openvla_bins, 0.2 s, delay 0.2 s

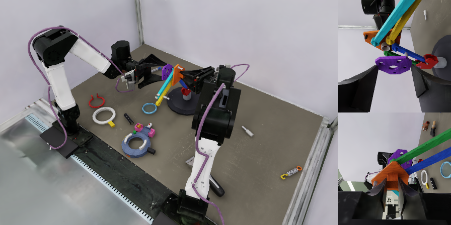R 61 -151 891, -63 -57 54, 1 68 73, 21. L -27 -169 935, 88 37 -31, -5 72 69, 68. Camera 776, -1 -68 -73

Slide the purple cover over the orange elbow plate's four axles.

128 128 128 128 128 128 2 132 129 126 130 131 129 80
